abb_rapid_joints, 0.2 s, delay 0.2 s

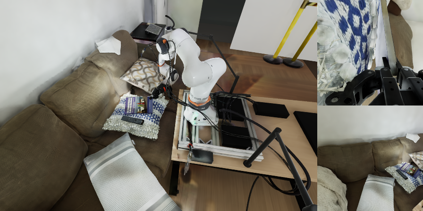R joints -48 69 -15 -101 69 84 -92, 349 -222 185, 51 84 -20, 1 22 98, 11. Camera 107 732 1105, 13 -69 -71, -98 -18 0
MoveAbsJ [-48.3,68.6,-15.0,-101.4,68.6,84.3,-91.6], vmax, fine, tool0;
g_MoveTo 11.4;

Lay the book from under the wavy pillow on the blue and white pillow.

MoveAbsJ [-45.6,64.9,-16.2,-105.5,69.3,87.2,-89.7], vmax, fine, tool0;
g_MoveTo 38.6;
